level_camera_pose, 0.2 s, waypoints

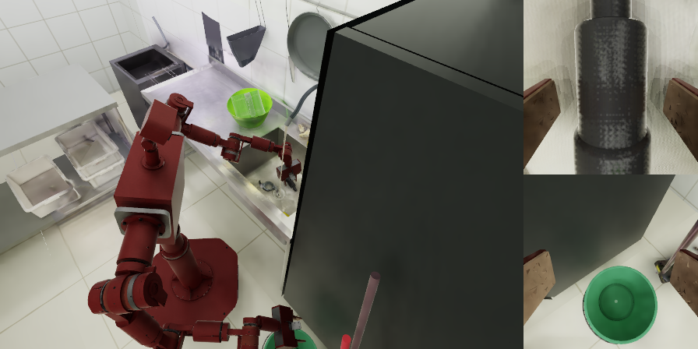R 156 1281 244, 69 72 4, 9 -2 -100, 74. L 175 1331 1064, 15 99 -6, -90 11 -43, 64. Base. Camera 1360, 0 77 64, 100 0 0
R539820311569572504509498400074 L544833516515599494410511457064 B500500500

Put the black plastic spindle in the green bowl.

L544834516515599494410511457064
